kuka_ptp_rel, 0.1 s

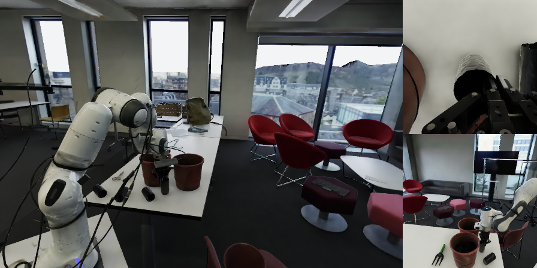R joints -4 29 37 -120 -28 140 -35, 482 307 94, -1 -2 -100, -100 7 1, 6. Camera 38 -740 735, 56 78 -28, 82 -57 3

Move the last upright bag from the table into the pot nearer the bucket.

PTP_REL {A1 -0.27, A2 -0.58, A3 0.44, A4 0.13, A5 0.64, A6 -0.91, A7 -0.31}
GRIP(0.3)
